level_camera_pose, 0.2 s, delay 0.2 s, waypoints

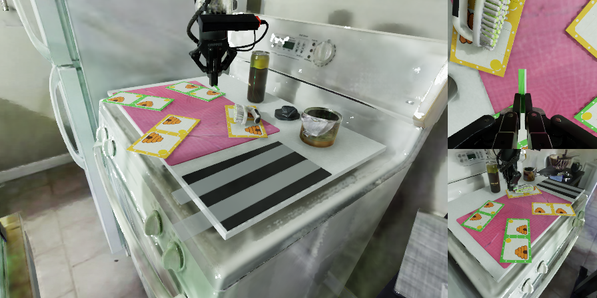R -20 216 693, 2 100 5, -94 4 -35, 8. Camera 348, 2 54 84, 100 -4 0
R495554423502600505406504465008

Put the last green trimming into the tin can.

R524547406508599511400508498000
